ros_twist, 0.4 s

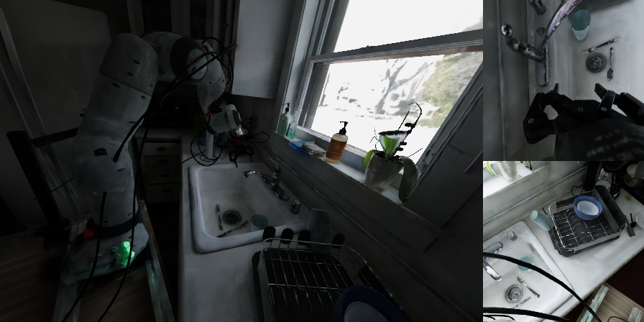R 605 132 101, 18 -40 -90, -90 30 -31, 88. Camera 46 -508 528, 58 69 -43, 80 -59 12

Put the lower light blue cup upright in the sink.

twist: {linear: {x: 0.079, y: -0.140, z: 0.243}, angular: {x: 0.58, y: -0.13, z: -0.05}}
gripper: {position: 0.087}
